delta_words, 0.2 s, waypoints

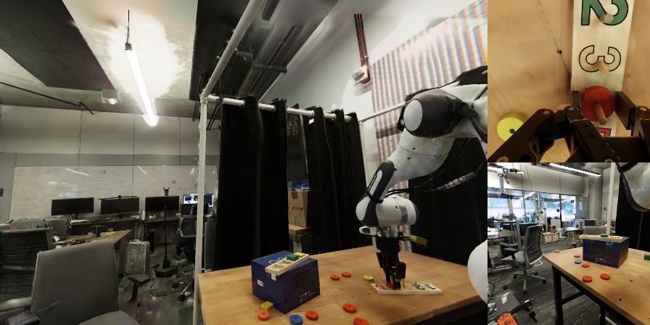R 542 360 796, 0 100 0, -10 0 -99, 36. Camera 389, 1 -15 99, 100 5 0

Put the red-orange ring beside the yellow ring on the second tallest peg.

R left 1 down 1 near 3 tipaway 0 open 18
